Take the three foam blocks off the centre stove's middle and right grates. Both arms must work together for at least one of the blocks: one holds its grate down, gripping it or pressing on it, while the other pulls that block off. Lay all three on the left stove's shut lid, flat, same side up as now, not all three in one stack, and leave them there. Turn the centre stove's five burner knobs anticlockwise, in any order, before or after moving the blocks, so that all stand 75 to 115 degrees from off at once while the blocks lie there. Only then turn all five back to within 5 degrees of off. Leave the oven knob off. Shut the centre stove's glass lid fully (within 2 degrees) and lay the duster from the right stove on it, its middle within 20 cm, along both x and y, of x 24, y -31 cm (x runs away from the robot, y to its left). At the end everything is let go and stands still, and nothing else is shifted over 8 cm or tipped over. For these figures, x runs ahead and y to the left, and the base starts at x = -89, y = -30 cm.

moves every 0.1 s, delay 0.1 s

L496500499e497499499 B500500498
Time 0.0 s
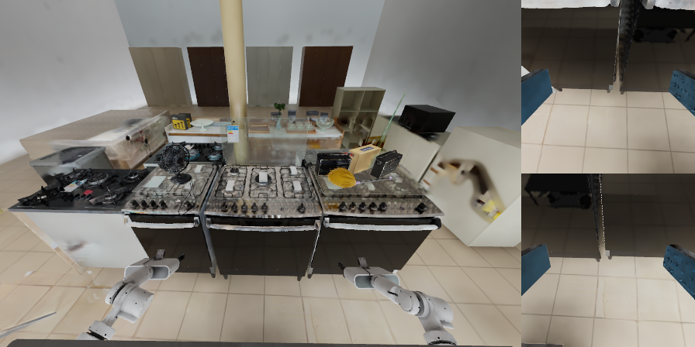C533 R605702364499569572600500501094e608645238 L396695370498566575600501501094e392644241 E500534

R497500499 L482501496500498500500e488498495
R497500499 L466503491501496501500e477496490
R497500499 L451503486501495502500e466493484
R498500499 L440501482501495502500e457489481
L432497480502494502500e450483479
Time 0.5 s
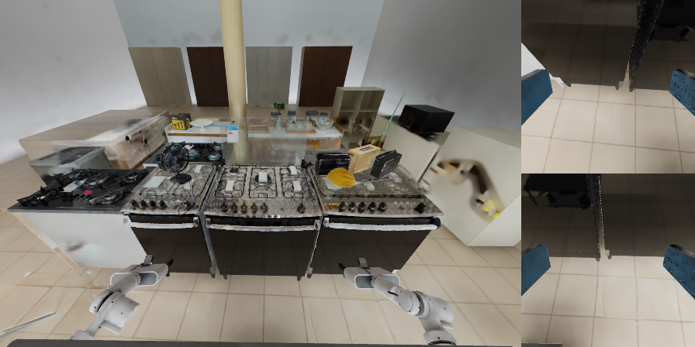C533 R605702364499569572600500501094e608645238 L380698365493566574600503507094e381642236 E500534

L428490480502495503500e444476478
L428482481502497503500e440468480
L432474484503498502500e439460482
L440468489504499501500e441454487
L452463495503501501500e444448494
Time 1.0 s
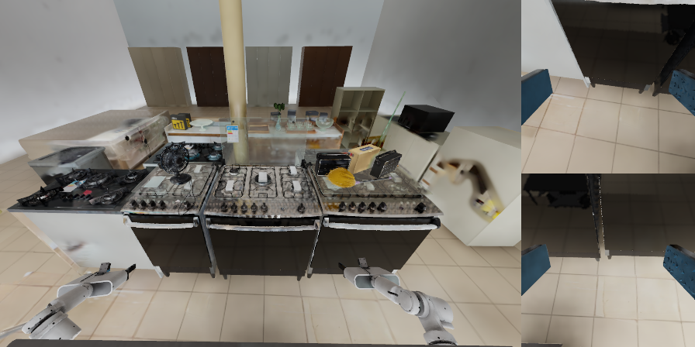C533 R605702364499569572600500501094e608645238 L344691355485563576599505515094e352626226 E500534

L465460500502504500500e449444501
L478459505502506499500e455442507
L491462509501507498500e462443513
L503466512499508497500e470446519
L513471513498508496500e477450523
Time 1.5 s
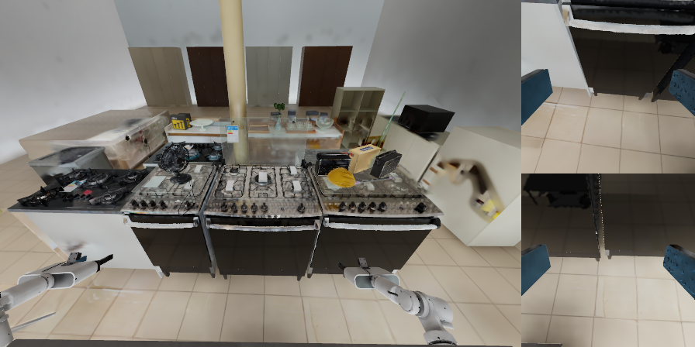C533 R605702364499569572600500501094e608645238 L332672356494561579600501507094e328598228 E500534

L519476512498508495500e483455524
L522481510497508496500e488462523
L522486508497506497500e493471521
L518490506498504496500e496479516
L511494504499503498500e498488509
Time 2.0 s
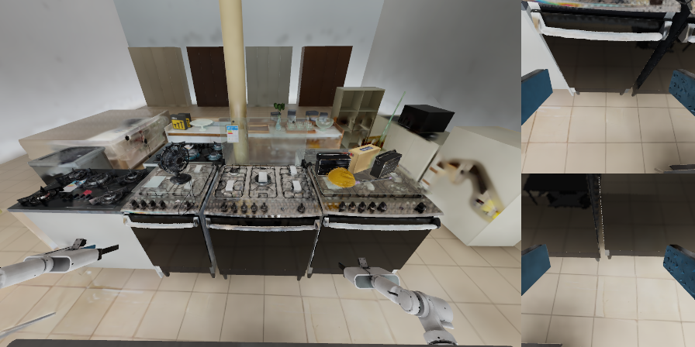C534 R605702364499569572600500501094e608645238 L341662360508565576600492496094e321579239 E500534

L504496503e499496504
L500497502
L500497502
L500497502
L500496503
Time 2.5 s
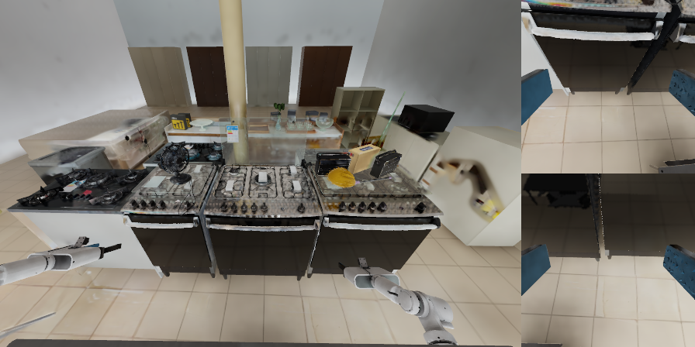C534 R605702364499569572600500501094e608645238 L343662361511565575599491494094e320576242 E500534

L500496503
L500498501
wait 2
B505499495
B509498490
B514497486
B518496484
B519495483
B519495483
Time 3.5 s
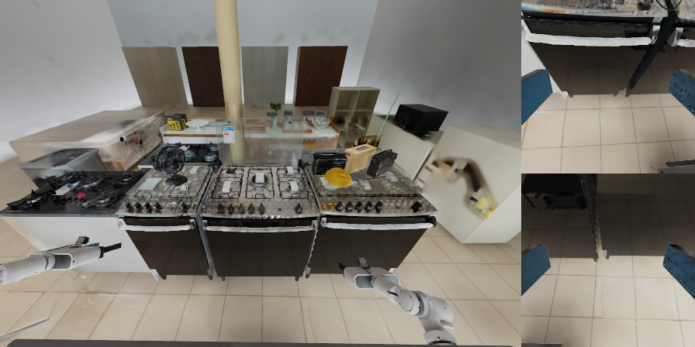C534 R606703362499569572600500501094e608645236 L344662360511565575599491493094e321576240 E500534

B519494483
B519495483
B519495483
B519495483
B519495483
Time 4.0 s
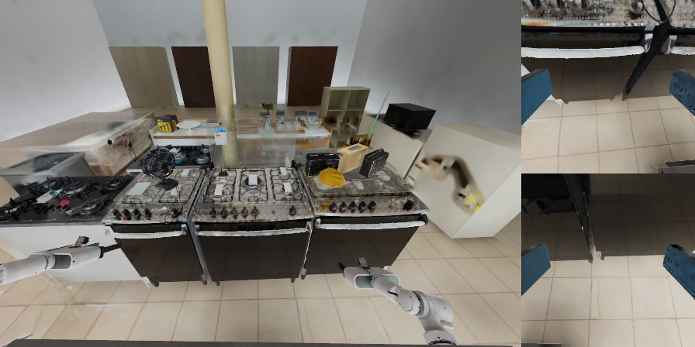C533 R606701365499569572600500501094e608644238 L344660363511565575599491493094e320575243 E500534

B519495483
B519495483
B519495483
B519495482
B519495482
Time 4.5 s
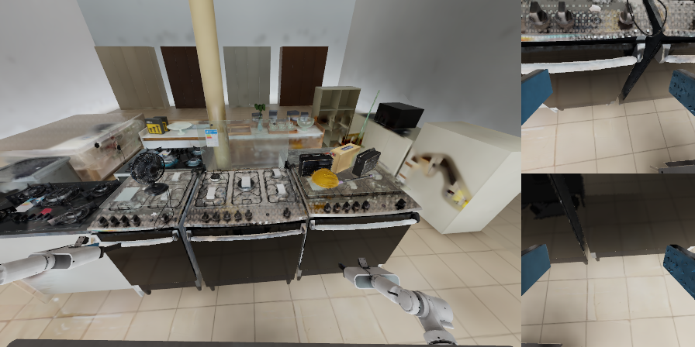C533 R605699363501569572600500499094e605642237 L344658366512565575599491492094e318573246 E500534

B519495483
B519495483
B519495483
B519495483
B519495483
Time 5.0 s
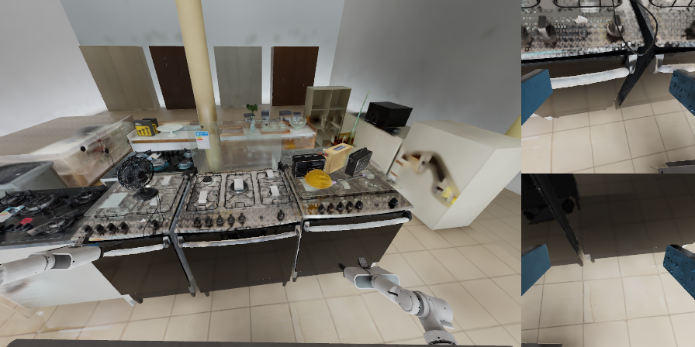C533 R603702364500569572600500500094e605645237 L342661362511565575599491493094e318576242 E500534

B519495483
B519495483
B519495483
B519495482
B519495482
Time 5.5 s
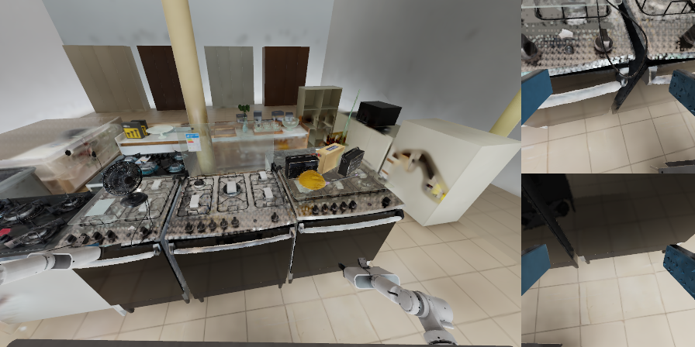C533 R603701363500569572600500500094e604643236 L341660363511565575599491493094e317574243 E500534

B519495482
B519495483
B519495483
B519495483
B520495483
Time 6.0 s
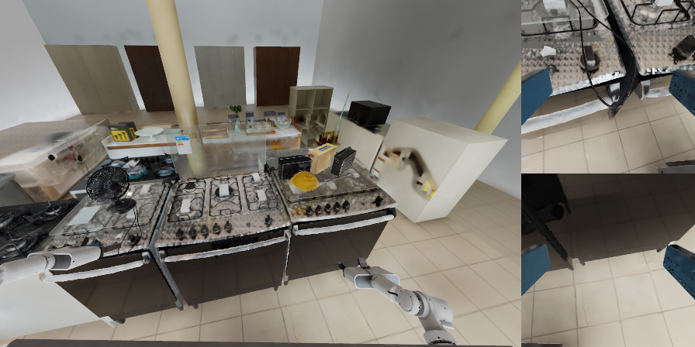C533 R603699367500569572600500500094e605641240 L342658365511565575599491493094e318572246 E500534

B520495483
B520495483
B519495483
B519495482
B519495482
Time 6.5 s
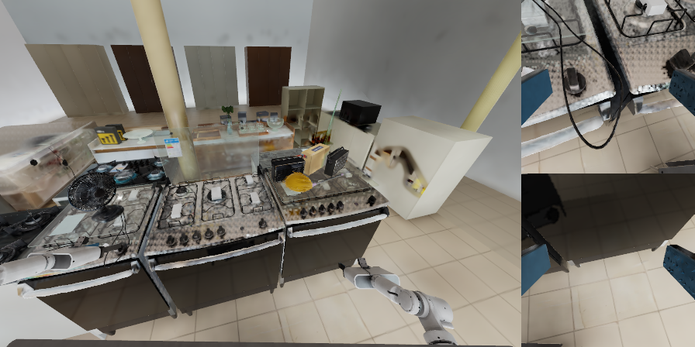C533 R600701362500569572600500500094e601643236 L338660362511565575599491493094e314575243 E500534

B519495483
B519496483
B519496483
B519496483
B519495482
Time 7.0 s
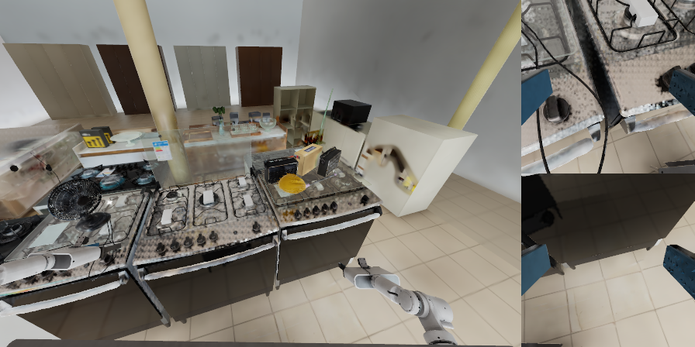C533 R604697363500569572600500499094e604639236 L342656364512565575599491492094e317571245 E500534

B519495483
B519495483
B519495483
B519495483
B520495483
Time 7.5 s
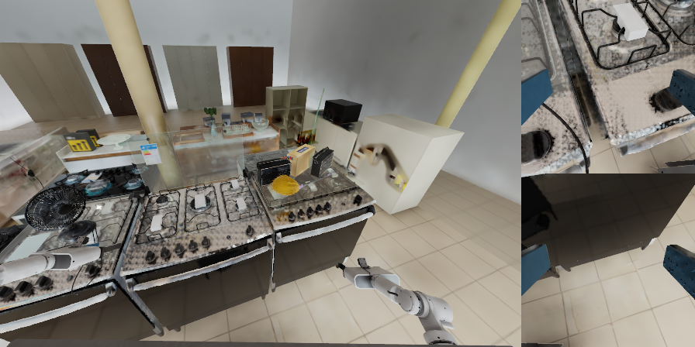C533 R606701365500569572600500500094e608643238 L344660364511565575599491493094e320575244 E500534

B520495482
B520496482
B519496482
B519496483
B519495483
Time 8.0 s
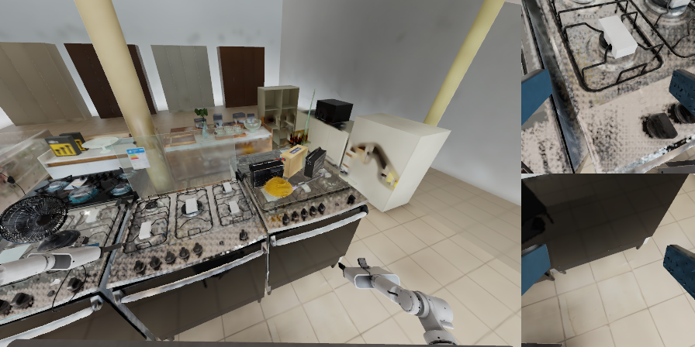C533 R606705364500569572600500500094e608647237 L345664363511565575599491493094e321579243 E500534

B519495483
B519495483
B519496483
B519496483
B519496483
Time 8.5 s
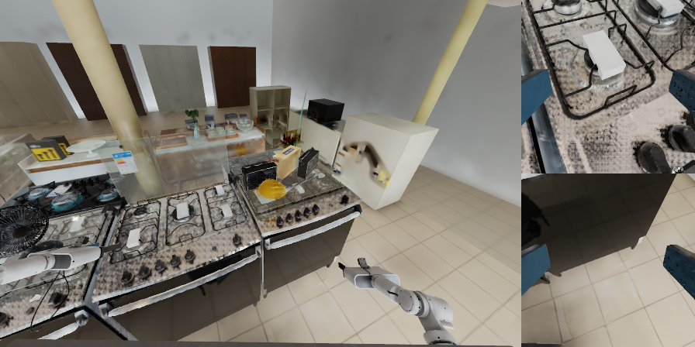C533 R604701364500569572600500500094e606643237 L343660364511565575599491492094e318574244 E500534

B520495483
B520495483
B520495482
B519496482
B519496482
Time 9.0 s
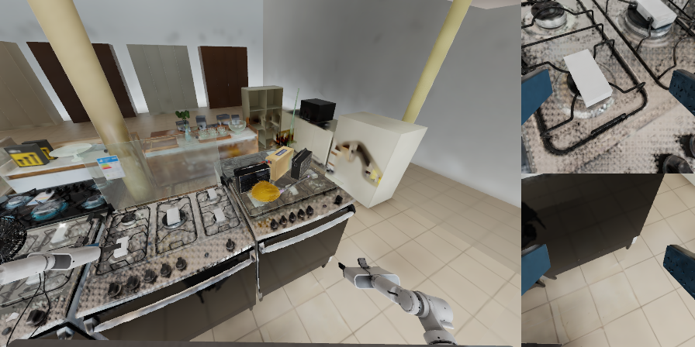C533 R605702366500569572600500500094e606644239 L344661366511565575599491492094e319576246 E500534

B519496483
B519496483
B519495483
B519495483
B519495483
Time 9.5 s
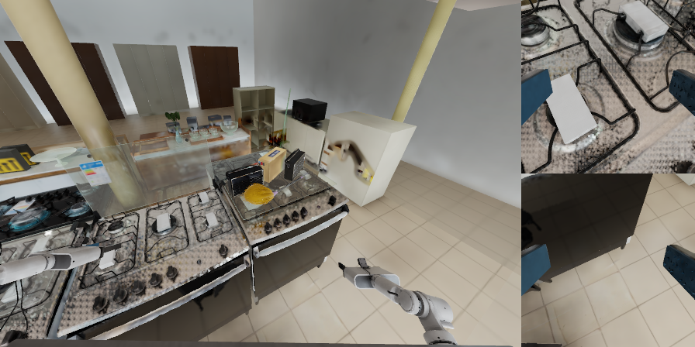C533 R602702363500569572600500500094e604644236 L341661361511565575599491493094e317576242 E500534

B520496483
B520496483
B520496482
B519496482
B519496482
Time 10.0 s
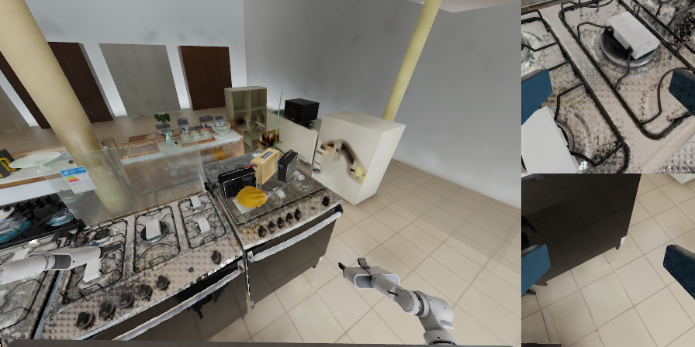C533 R605701364500569572600500500094e606644237 L343660363511565575599491493094e319575243 E500534

B519496483
B519496483
B519496483
B519495483
B519495483
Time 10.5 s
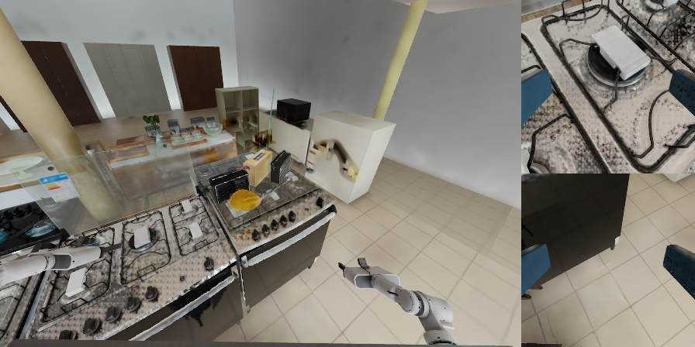C534 R600704364500569572600500500094e602646237 L339662363511565575599491493094e314577243 E500534

B520495483
B520496483
B520496483
B519496482
B519496482
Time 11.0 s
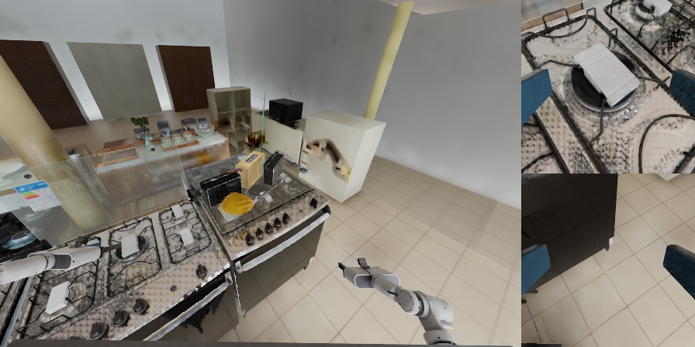C532 R604699365500569572600500500094e605641239 L343658365511565575599491492094e318573246 E500534

B519496482
B519496483
B519496483
B519496483
B519496483
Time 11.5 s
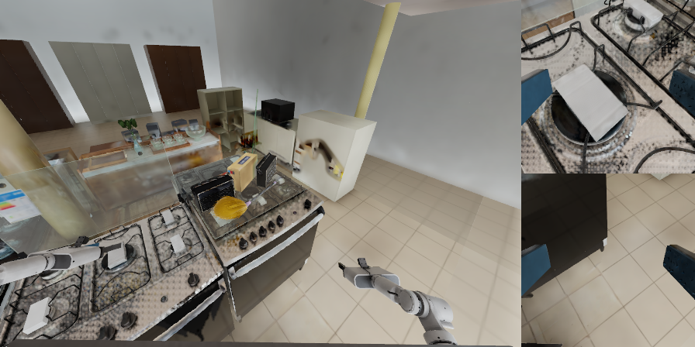C533 R607702365499569572600500501094e609644239 L346660363511565575599491493094e322575243 E500534

B515497487
B510498492
B505499496
hold
hold
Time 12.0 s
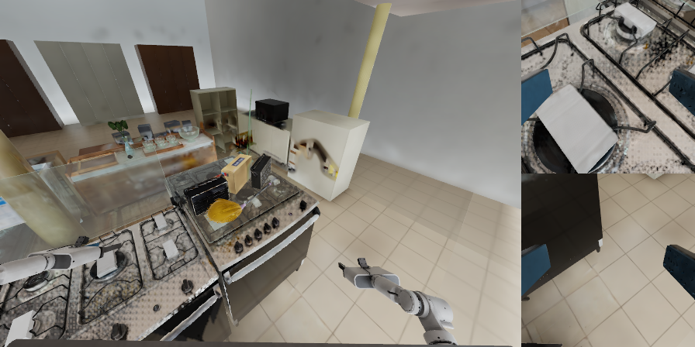C533 R606701362500569572600500501094e608643235 L345660360511565575599491493094e321575240 E502534

hold
hold
E640521
E640521
E598509
E530501
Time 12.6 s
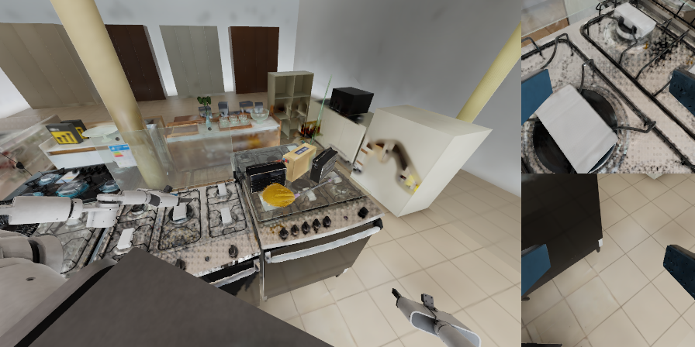C537 R645699314526569567593500464094e600642196 L401658409538565566590491457094e335573306 E523538

hold
hold
L497501502500499501500e501498502
L487503508499497503500e502492506
L475505515498494506500e505485513
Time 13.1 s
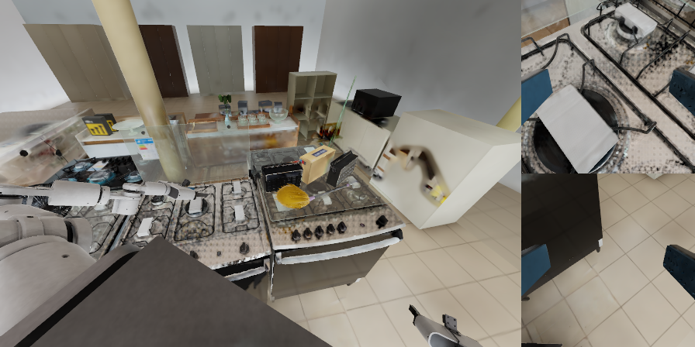C537 R651701300533569564589500454094e594643187 L418660421543566562585492449094e343573327 E528538

L465506523498491509500e509478519
L460505529498489511500e515474525
L459500535499487512500e521472531
L463496540500486513500e529473535
L472489546503486512500e538474539
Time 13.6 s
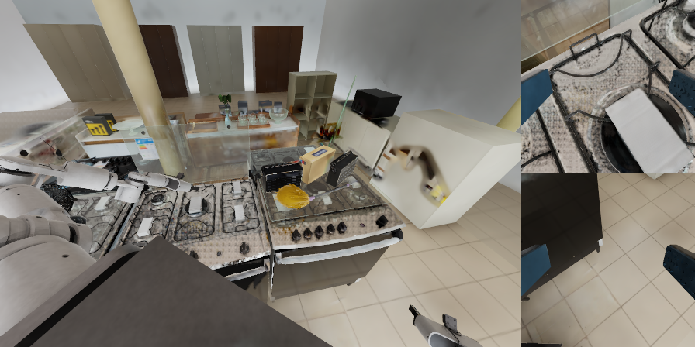C537 R651701300533569564589500454094e594643187 L399661436518573566594507467094e351562339 E528538

L487486547505486510500e546479540
L504485547506487509500e554487540
L523488543507488506500e562495538
L542494536508490503500e567504533
L558500528509492500500e570512527
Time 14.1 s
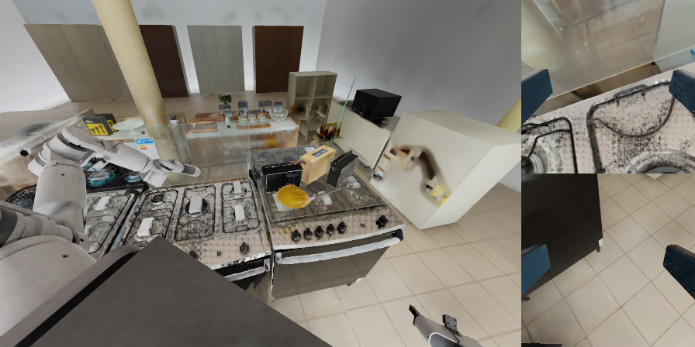C537 R651701300533569564589500454094e594643187 L399653460489566575597523494094e378555358 E528538

L570508516508492497500e571520520
L577516504507493495500e569525513
L579524493505494493500e566529506
L575528483503495492500e560530499
L570530476502495491500e553529494
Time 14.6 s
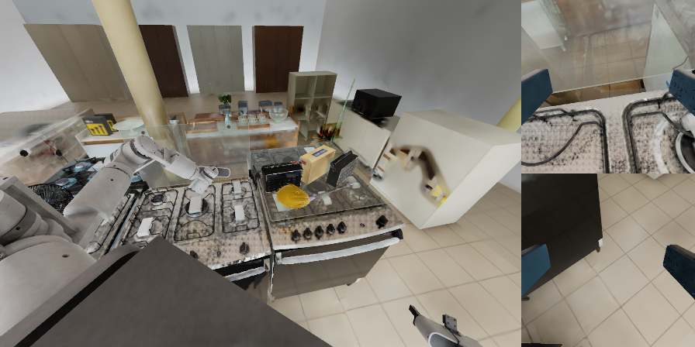C537 R651701300533569564589500454094e594643187 L436660465483556581598514510094e413566366 E528538

L560528473501495492500e545527491
L549525473500496493500e536522490
L535519478500497495500e525516492
L520511486500498497500e514510495
L507504494e505503498
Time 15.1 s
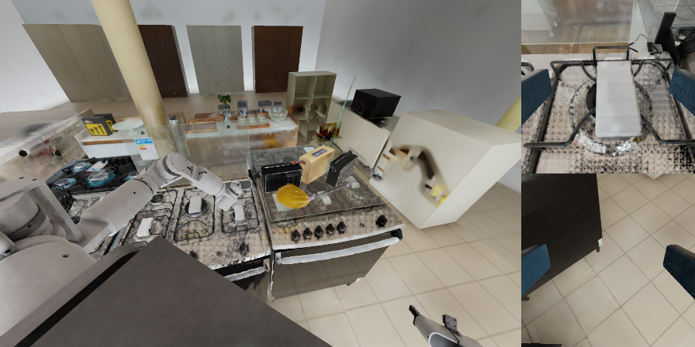C537 R651701300533569564589500454094e594643187 L461671453485557581598502518094e432577362 E528538

hold
hold
hold
hold
L499505503500500500476
L498510507500499500476
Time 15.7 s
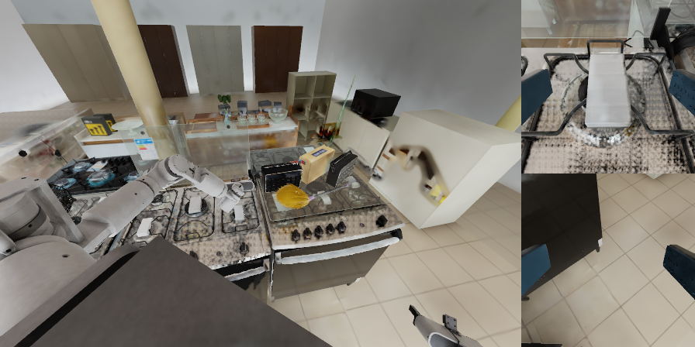C537 R651701300533569564589500454094e594643187 L463672452485557581598500519090e434578361 E528538

L497513507500499500486
L498512507
L497512507500499500500
L498512507
L498512506500499501500
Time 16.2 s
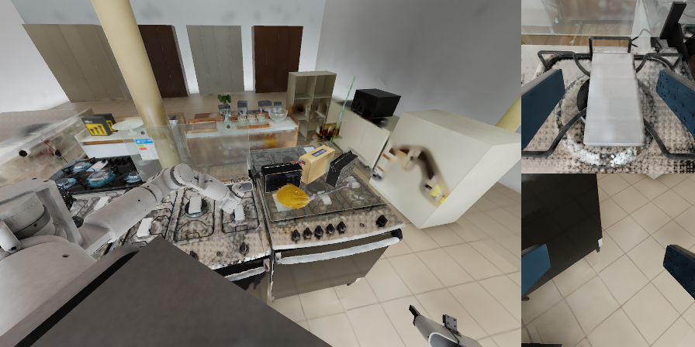C537 R651701300533569564589500454094e594643187 L461678457483557581598500521073e437585358 E528538

L499513503
L500514499
L500510499
L501504499499500500460
L501501500500500500460
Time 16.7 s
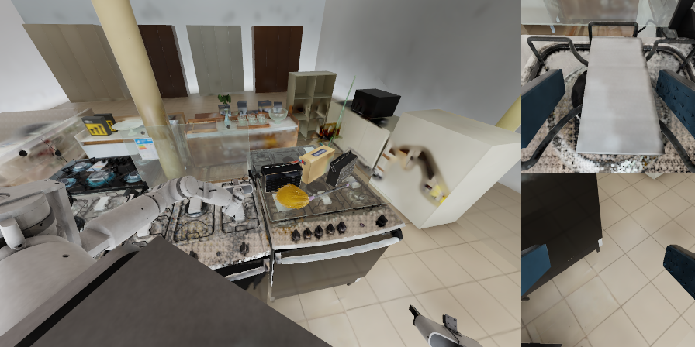C537 R651701300533569564589500454094e594643187 L460683458482557580598501522068e440593354 E528538

L500500500500500500460
L500500500500500500460
L500500500500500500460
L500500500500500500460
L500500500500500500460
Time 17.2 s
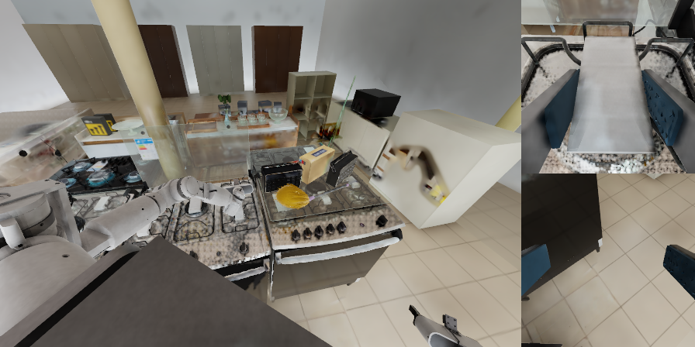C537 R651701300533569564589500454094e594643187 L460683458482557580598501522044e440593354 E528538

L500494500
L500488500
L500484501
L499483502
L500484501
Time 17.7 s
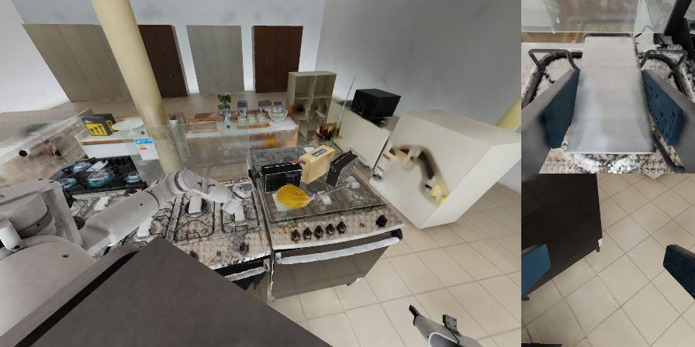C537 R651701300533569564589500454094e594643187 L460679458482557580598501521044e439588357 E528538

L500485501
L500485501
L499487501
L499493501
L500498500
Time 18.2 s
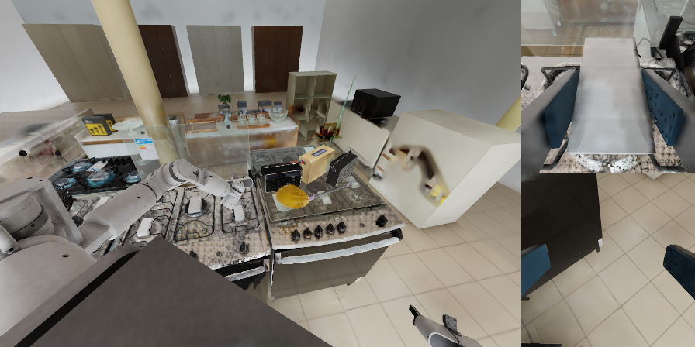C537 R651701300533569564589500454094e594643187 L460672458482557580598501521044e436581360 E528538

hold
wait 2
L492500501e495499502
L471500504500496500490e485498505
L443500507500492501490e472497507
L417500507499489502490e458495508
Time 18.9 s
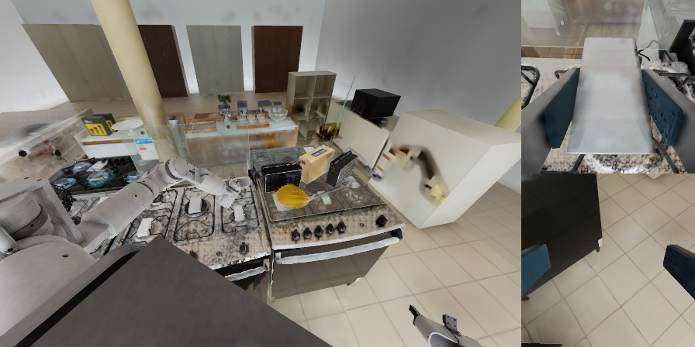C537 R651701300533569564589500454094e594643187 L452672459479557579597501525044e430580361 E528538

L396499503499486502490e445493507
L381497496500483502490e436492504
L374495486500482501490e429490498
L371494476500482500490e424489491
L374492467500482500490e424489483
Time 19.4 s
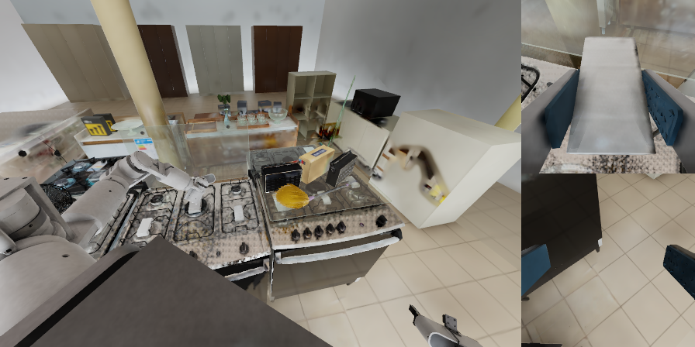C537 R651701300533569564589500454094e594643187 L393671456456557570586504551044e400576363 E528538

L382491458500482499490e428489476
L393490452501482498490e434490471
L407490451502483498490e442492467
L423492453502486499490e451494467
L440493458502489499490e461494470
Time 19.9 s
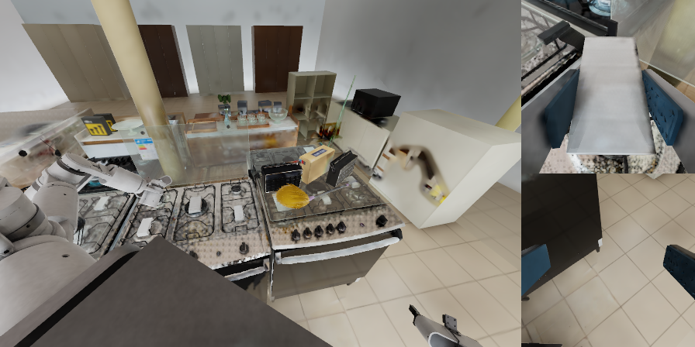C537 R651701300533569564589500454094e594643187 L338666433438557554566501575044e366570350 E528538

L458494467501492499490e472495476
L476496481501495499490e484497485
L491498493e494499494
L498500499
hold
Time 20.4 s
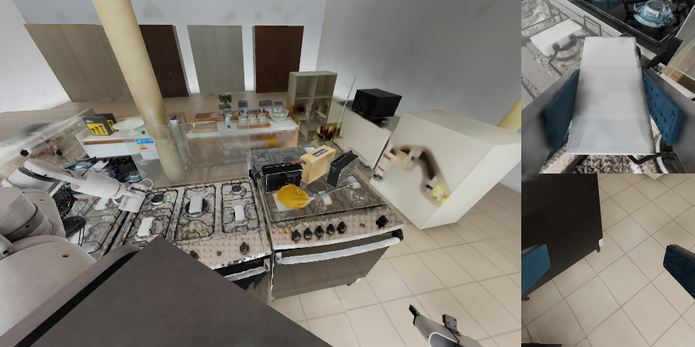C537 R651701300533569564589500454094e594643187 L322664422433557548557499582044e355569341 E528538

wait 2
L495501500e499500500
L482505501e499501499
L466509502e498503498
L453511501e497504497
L447510499e497505496
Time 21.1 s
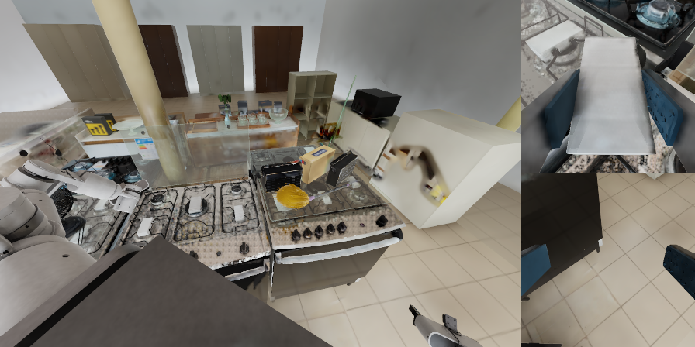C537 R651701300533569564589500454094e594643187 L313667423434557548558498582044e354569341 E528538

L446506498499501501490e497505496
L450503496e497504497
L461500496499501501490e498503497
L477499497e498502498
L491500498e499501499
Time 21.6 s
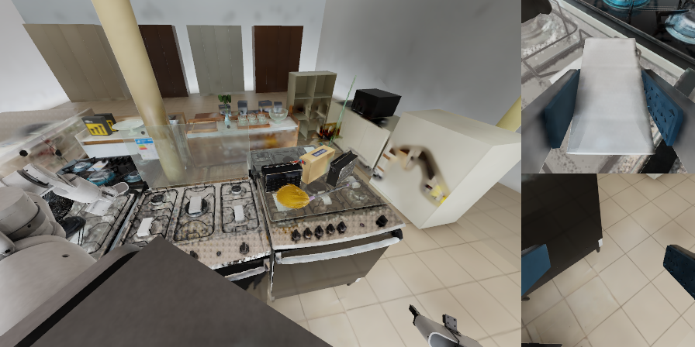C537 R651701300533569564589500454094e594643187 L288669422433557548559500581044e353571339 E528538

hold
hold
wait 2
L500506500
L500512501
L501514501498500501490
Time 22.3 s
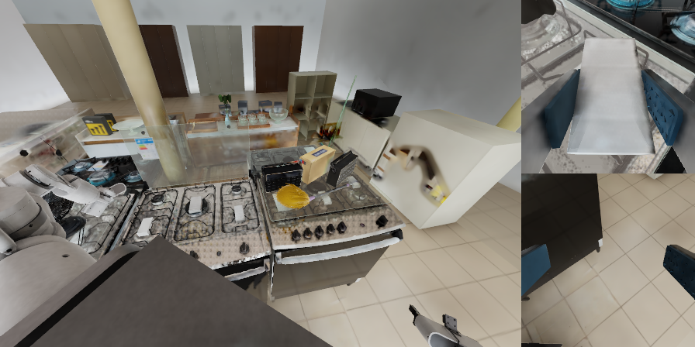C537 R651701300533569564589500454094e594643187 L287671421433557548558500581044e353573339 E528538

L501513500
L501512500e506512501
L500511500e503513498
L499508499
L499503499500500500517
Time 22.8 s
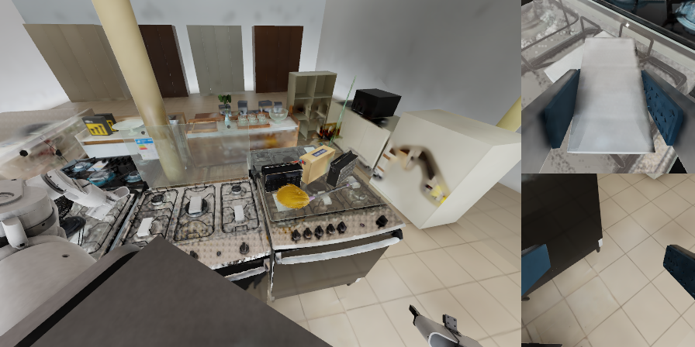C537 R651701300533569564589500454094e594643187 L287677421433557547558502581044e357578342 E528538

L500500500500500500517
L500500500500500500514
hold
hold
hold
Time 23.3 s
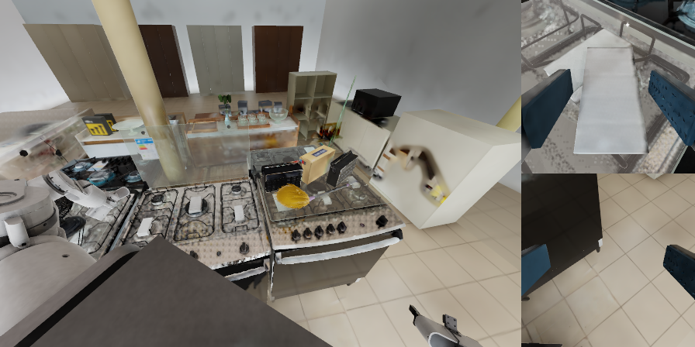C537 R651701300533569564589500454094e594643187 L287677421433557547558502581060e358579342 E528538

hold
L500494500500500500514
L500488499500500500514
L500489500500500500507
L501489499500500500520
L503487498500500500520
